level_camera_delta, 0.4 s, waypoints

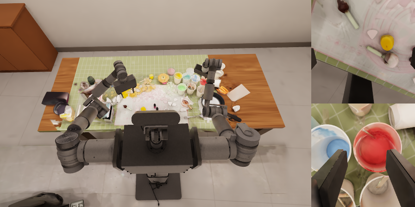R 374 1083 833, 20 92 34, 86 0 -51, 31. L -222 1032 640, 2 100 -5, 88 0 48, 79. Camera 1255, -1 88 47, 100 2 0

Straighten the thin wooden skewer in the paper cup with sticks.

R435513504482484509501 L500500500500500500501
